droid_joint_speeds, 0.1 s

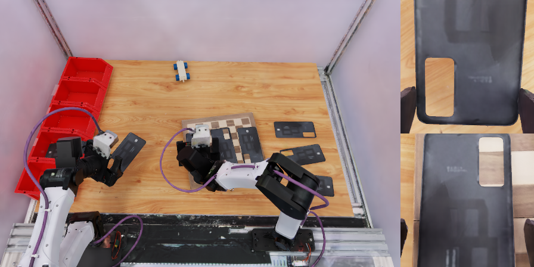R joints 59 100 47 11 43 32, 297 -19 54, 86 11 -49, 13 -99 0, 91. L joints 5 43 34 -44 26 26, 200 263 116, 58 -38 -72, -51 -86 4, 76. Camera -157 -26 992, 49 0 -87, 2 -100 1

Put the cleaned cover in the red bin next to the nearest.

[0.00, 0.00, 0.00, 0.00, 0.00, 0.00, 0.00, 0.02, 0.07, 0.20, -0.05, -0.34, -0.65, 0.32]
